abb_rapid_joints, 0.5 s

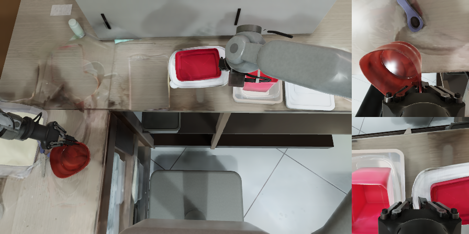R joints 65 67 -113 95 -3 16 -45, 579 -125 121, 36 -3 -93, 10 100 0, 15. L joints 65 19 -6 -95 139 20 -70, 309 412 98, -7 -48 -87, 100 -8 -4, 6. Camera 148 4 918, 30 7 -95, 2 -100 -7
T_ROB_R: MoveAbsJ [64.5,67.0,-112.8,95.3,-3.0,15.8,-45.2], vmax, fine, tool0;
T_ROB_R: g_MoveTo 14.6;
T_ROB_L: MoveAbsJ [64.6,18.6,-6.0,-94.8,138.6,19.7,-69.5], vmax, fine, tool0;
T_ROB_L: g_MoveTo 6.4;

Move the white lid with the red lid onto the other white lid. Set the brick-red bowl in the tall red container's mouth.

T_ROB_R: MoveAbsJ [71.6,63.3,-113.4,98.9,10.3,3.6,-56.7], vmax, fine, tool0;
T_ROB_R: g_MoveTo 0.0;
T_ROB_L: MoveAbsJ [91.6,22.3,-35.0,-89.5,134.7,15.2,-68.2], vmax, fine, tool0;
T_ROB_L: g_MoveTo 0.0;
